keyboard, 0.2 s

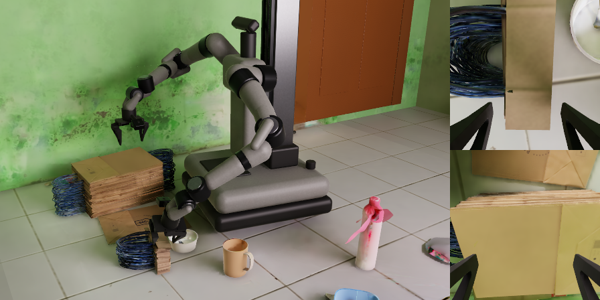R -379 628 1834, 0 100 -1, -84 0 -54, 89. L -201 816 1375, -28 91 31, 91 16 38, 64. Base. Camera 921, 0 34 94, 100 0 0

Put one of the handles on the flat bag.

L> f3
